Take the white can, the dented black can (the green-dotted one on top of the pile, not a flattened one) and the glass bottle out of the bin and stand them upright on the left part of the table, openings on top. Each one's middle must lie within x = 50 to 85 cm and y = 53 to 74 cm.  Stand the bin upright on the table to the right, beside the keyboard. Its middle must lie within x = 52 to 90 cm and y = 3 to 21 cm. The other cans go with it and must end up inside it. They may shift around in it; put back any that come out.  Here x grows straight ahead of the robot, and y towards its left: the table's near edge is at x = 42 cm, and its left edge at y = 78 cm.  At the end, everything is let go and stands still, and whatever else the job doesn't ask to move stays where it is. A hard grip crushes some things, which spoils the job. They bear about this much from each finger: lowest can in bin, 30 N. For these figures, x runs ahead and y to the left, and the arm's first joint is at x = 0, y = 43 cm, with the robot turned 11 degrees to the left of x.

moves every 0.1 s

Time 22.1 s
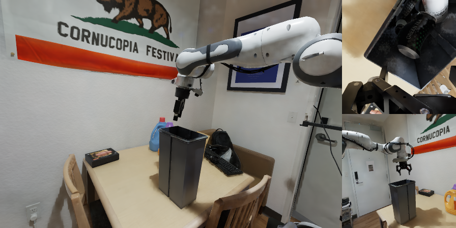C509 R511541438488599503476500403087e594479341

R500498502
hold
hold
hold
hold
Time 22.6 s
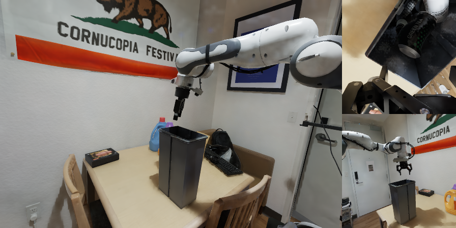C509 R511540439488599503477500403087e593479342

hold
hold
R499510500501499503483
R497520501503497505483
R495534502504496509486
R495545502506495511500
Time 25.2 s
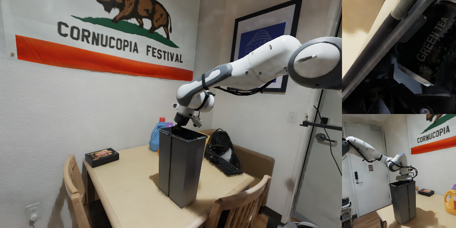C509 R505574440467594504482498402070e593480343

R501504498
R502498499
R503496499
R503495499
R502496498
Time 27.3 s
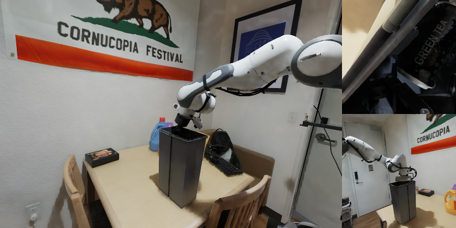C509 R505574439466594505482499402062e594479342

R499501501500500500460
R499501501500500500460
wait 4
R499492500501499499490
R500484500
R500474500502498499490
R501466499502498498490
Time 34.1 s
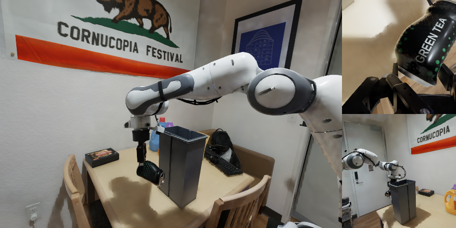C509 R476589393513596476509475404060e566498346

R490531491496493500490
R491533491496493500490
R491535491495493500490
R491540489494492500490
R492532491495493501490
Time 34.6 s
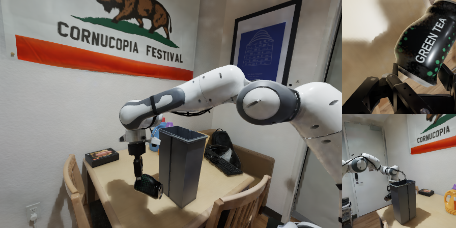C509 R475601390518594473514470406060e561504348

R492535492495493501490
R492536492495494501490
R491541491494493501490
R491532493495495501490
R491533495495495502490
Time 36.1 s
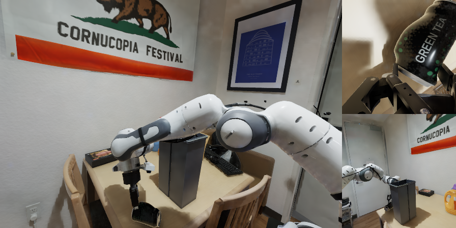C509 R474631384528590466521460411060e552523352

R493511500499499504490
R494508500498499504490
R493505500498499504490
R492503501499499504490
R492501501499499505490
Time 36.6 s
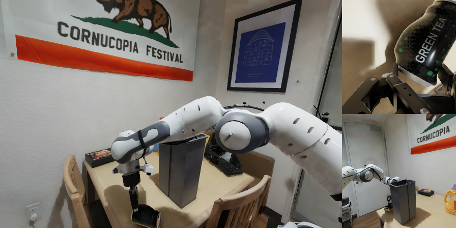C509 R474634384528590466521460411060e552524353

R493501500499499504490
R493501500498499504490
R495501500498499504490
R497501501498499503490
hold
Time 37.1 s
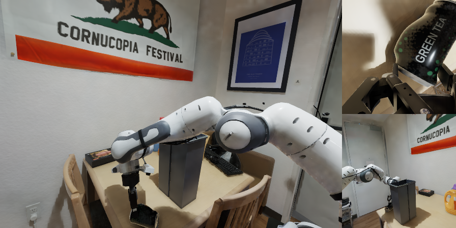C509 R472634384525590465523460411060e552524353

hold
hold
hold
hold
hold
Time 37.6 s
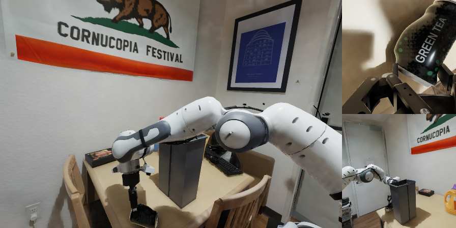C509 R472634384524590465524459412060e552524354

hold
hold
R501499500501500500528
R501499500501500500528
R501499499501500499528
R502498499501500499519
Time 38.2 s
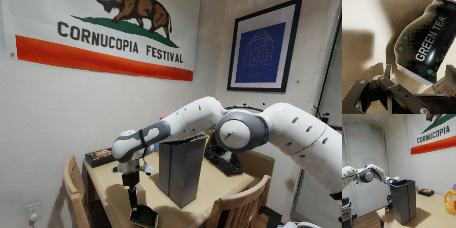C509 R472634384524590465524459412082e552524354

R500498501503505502509
R498497503506510506500
R497496504508515509500
R500492502508518510500
R504490500509520511500
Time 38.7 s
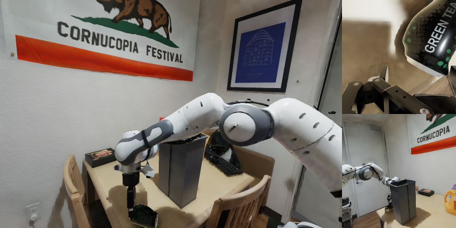C509 R467635387511595471517470406087e554518353

R508489499509521512500
R511490497509521512500
R514490496510520513500
R517488496510520513500
R518484496510520513500
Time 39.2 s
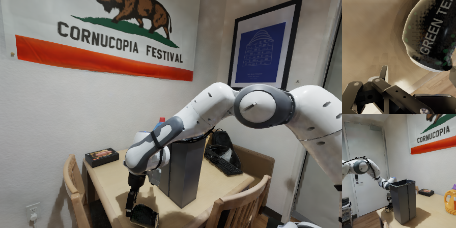C509 R466634388487598484500484401087e560506349

R523486495510520513500
R528489495510519513500
R532497493509518512500
R532503490508516510500
R529505489506514509500
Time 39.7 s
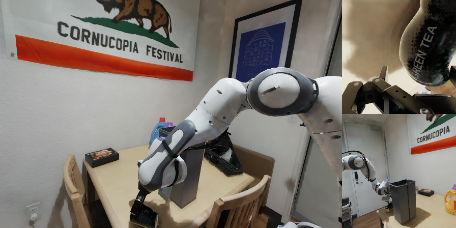C509 R472634388469595502482496402087e565498344

R522503490504511506500
R518501492502509505500
R515500495502508505500
R513499497501507505500
R513500497501506504500
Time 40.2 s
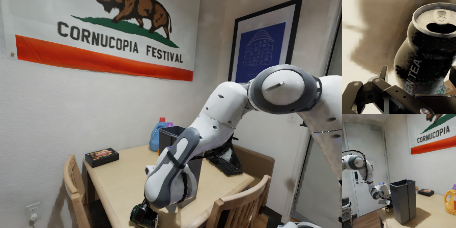C509 R477637386463592510474500404087e565497344

R513501497501506504500
R512503498501506504500
R510502498501505503500
R507502499500504502500
R504502500499503501500
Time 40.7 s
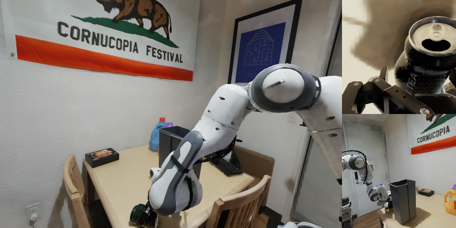C509 R480638385460591514470501405087e566497346

R503501500499503501500
R502501501499503501500
R502501501499503501500
R502501500
hold
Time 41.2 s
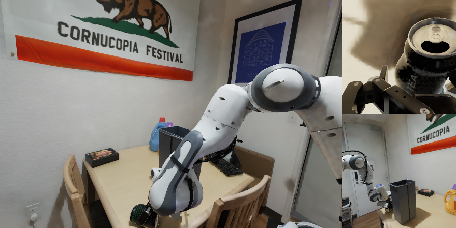C509 R480638385460591514468501405087e566497346

hold
hold
hold
hold
R500500500500499500460
R500500500500498500460
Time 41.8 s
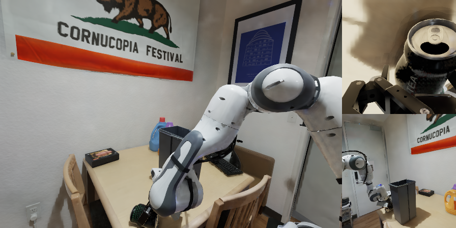C509 R480638385460591514468500405078e567497347

R500500501500498500460
R500500501500497500460
R501501501500497499460
R500500501500497499460
R501493500501495494460
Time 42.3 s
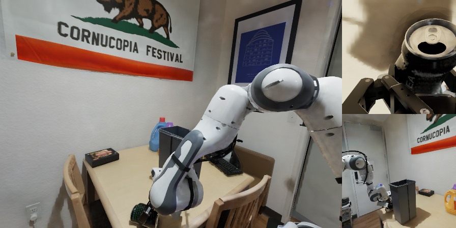C509 R480638385460590513469500405069e567497346

R501486499501494488490
R503480500502492482490
R502474499502492480490
R500471499502493479490
R502471501502494479490
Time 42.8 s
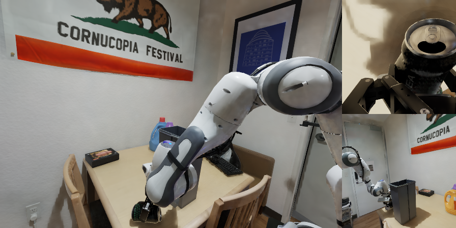C509 R482633385479597512483508402069e564493332

R503473505503495478490
R504474507503495478490
R503474507504495478490
R502474507504494478490
R501476507504495479490
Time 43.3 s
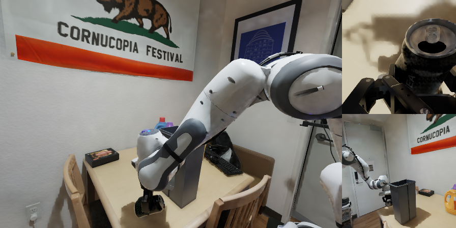C509 R486625386505599513497513401068e563492325

R499478507505495480490
R497485506505498486490
R495490505504500491490
R495494504503502495490
R496494504503502497490
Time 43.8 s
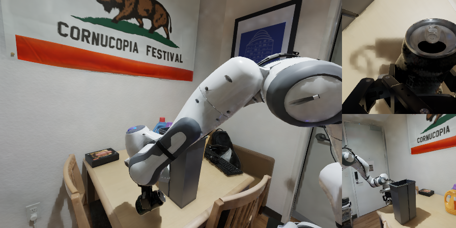C509 R486622387517597516505515401068e561494324

R496493503503502498490
R496492502503502498490
R495493500502502498490
R496496499
R498499500
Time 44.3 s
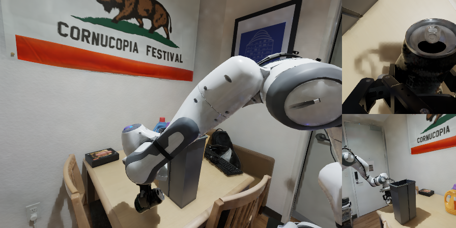C509 R485620388519597517503517402068e560495322

hold
R501501501
R501501501
hold
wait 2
R505502502500498495490
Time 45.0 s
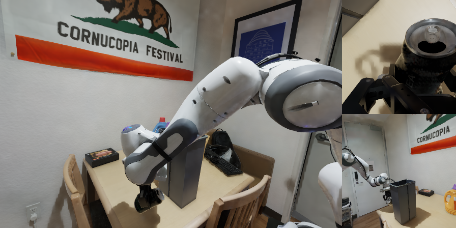C509 R486620388520596518503517402068e559496322

R510504505501495489490
R513506509502493483490
R513508512503491480490
R511508514503489479490
R509507514503488478490
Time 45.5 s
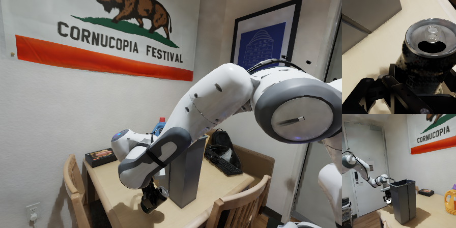C509 R492621391539589523514519403068e555501322

R508506512503488477490
R508505510503489477490
R507504509502489476490
R506504509502489476490
R505503510502488476490
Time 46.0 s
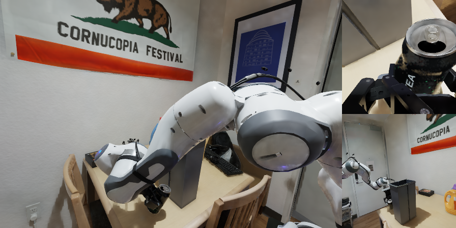C509 R497622394561573533530517406068e547512321

R505504510502488476490
R505505510501489476490
R505507510501489476490
R505511510501489476490
R505514510501489477490
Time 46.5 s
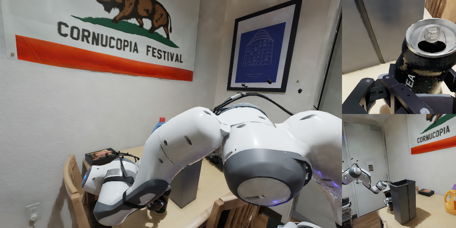C509 R501622397574551544545510411068e541525319

R503513507500492482490
R500514505499494488490
R499512504498496492490
R498510504497497494490
R499510503497498495490
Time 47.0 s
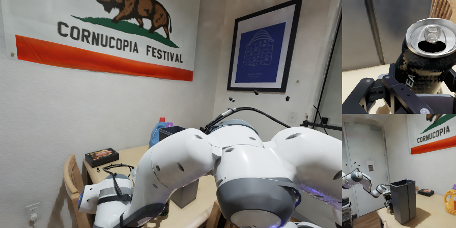C509 R502627398578539549551506414068e538535318

R499511503497498495490
R500512504497498495490
R500511504497498496490
R500508504497499497490
R500506503496499498490
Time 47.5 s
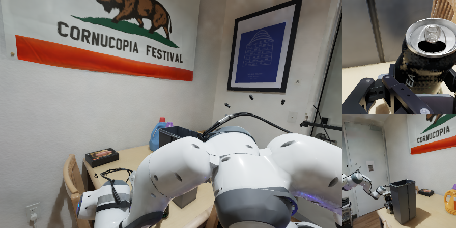C509 R502629398578536551553505415068e538539318

R500504503496499498490
R500503503496499499490
R500503503496499499490
R501503503496500499490
R500503502
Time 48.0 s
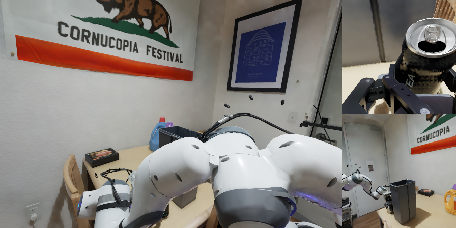C509 R502629399578536551554502416068e538539319

R500503501
R500503499
R500503497
R500503496
R500502496
R500502496
R500502497
R500502497
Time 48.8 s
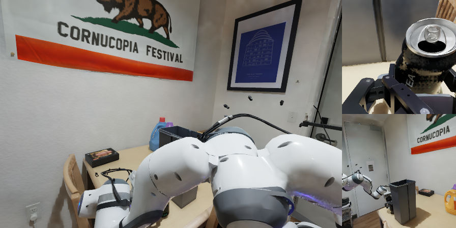C509 R502629400578536550554501416068e538539319

R501502498
R501502498
R501502499
R500502498500500501519
R500501498500500501519
R498499497500500501519
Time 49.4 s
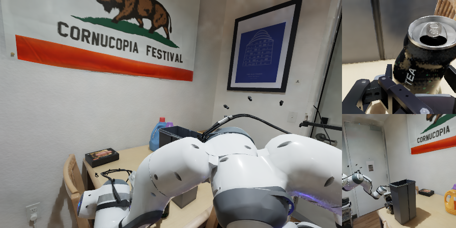C509 R502630399579537550553500415080e538539320

R496495498501500501511
R490485496
R484477492
R478463482501502502500
R473451473500503504500
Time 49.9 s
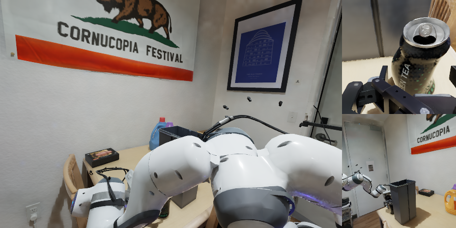C509 R498626395578539548552501415087e538538319

R481439469498505509500
R491430467496507513500
R506424474495510516500
R520421481494512518500
R528421493494512518500
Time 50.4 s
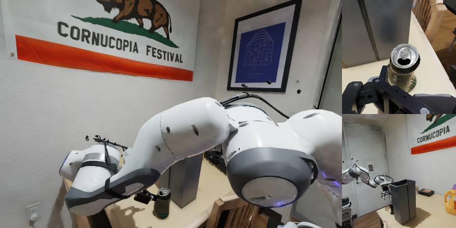C509 R491606386575553540545504411087e542523318

R530422501494512518500
R527426511495510517500
R524431517495509517500
R521434521495508516500
R519436524495508515500
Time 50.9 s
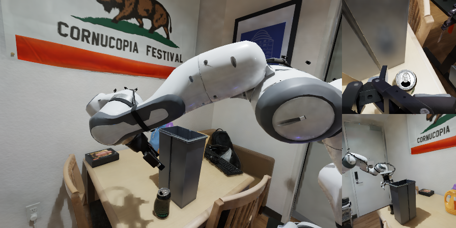C509 R497574391565572525530505405087e557499323

R520437527495507515500
R522437529495507514500
R530441531494507515500
R537445533493507516500
R541460533493507515500
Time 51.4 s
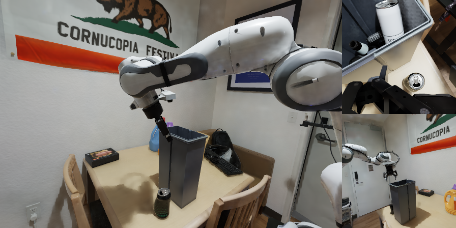C509 R504551403550586513519504402087e569488328

R544474532493507513500
R543487529494506512500
R530498520496503508500
R527502520496503508500
R524503520496503507500
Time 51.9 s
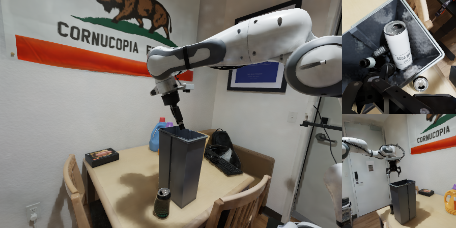C509 R517543412539592503509499400087e580482333

R524503522497503507500
R523503523497502507500
R520503519498501506500
R517503515498501505500
R514503513499501504500
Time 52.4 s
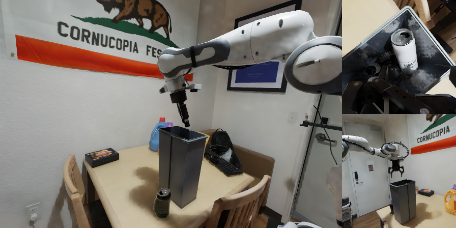C509 R523543419534594498505496400087e583481335

R512504511499500504500
R512504511499500504500
R512504511499500503500
R512504511499500503500
R512504511499500503500
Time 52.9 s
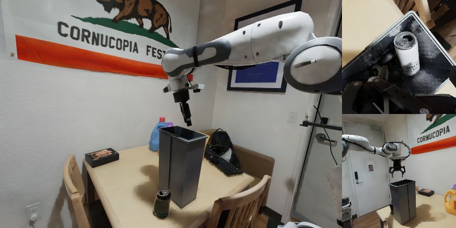C509 R525543421531595495503494400087e584481336

R509503509
R507503507
R506503506
R505503505
R505503505
R505503505
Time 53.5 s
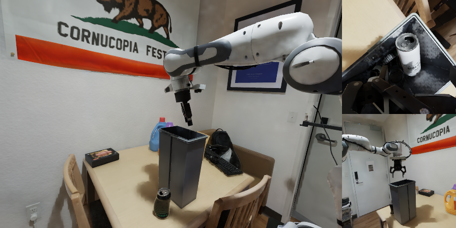C509 R526543423530595494502493400087e584481337

R505503504
R504503501
R501502498
R500501497
R499500498
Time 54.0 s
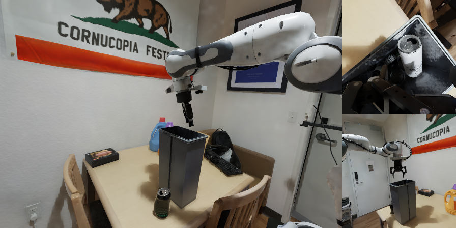C509 R527543423529596495504493400087e585480336

hold
hold
hold
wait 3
R499511500498498501485
R497522500495496502485
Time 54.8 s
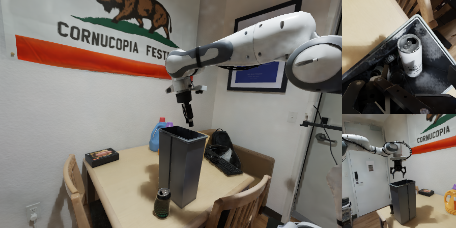C509 R527544423528596495504493400078e585480336

R496536499491494504488
R496545499489492504500
R498536502491494503500
R498537501492497503500
R496538499491500503500
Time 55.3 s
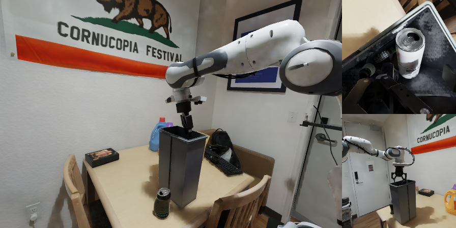C509 R527557422525596486511483402072e584482338

R496543498490501503500
R497547498490501503500
R497548499490501503500
R497545499491501502500
R497533499493501502500
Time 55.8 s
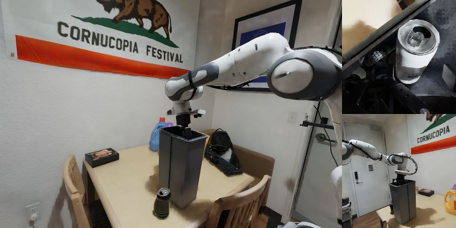C509 R527572421522595476509473404072e581484341

R497526499494502501500
R497522498495504501500
R497515499496503501500
R498515499497504500500
R498515499497505499500
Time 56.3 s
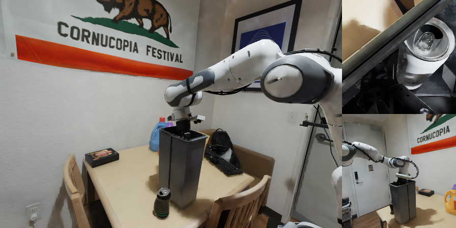C509 R527579420521593470506468405072e578487343

R497516498497505499500
R497513499497505499500
R497513499498505499500
R497512499498505499500
R497512498498505499500
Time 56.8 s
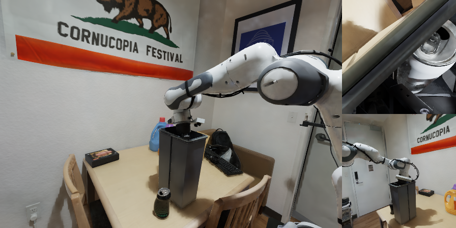C509 R527583419521592467502466406072e577488344

R497513498498506499500
R497512499498505499500
R497509500498504500500
R497507500499503500500
R497505501
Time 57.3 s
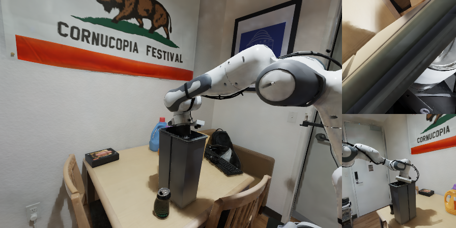C509 R528585418520592466500465406072e577488345

R496504500
R496504500
R497503500
R498502501
R499501502
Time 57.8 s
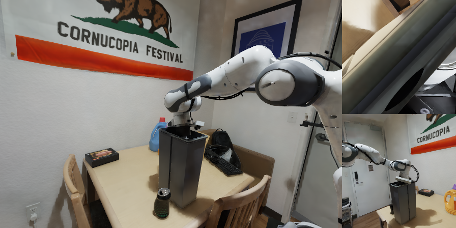C509 R527586418519592465498465406072e577488345

R499500502
R499500502
R498499501
R498499501
hold
hold
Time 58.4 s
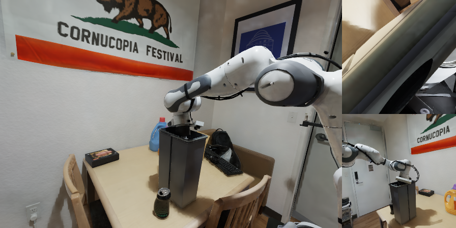C509 R527586418519592465498465406072e577489346

hold
hold
hold
hold
R501499499499500500460
R501499499499500500460
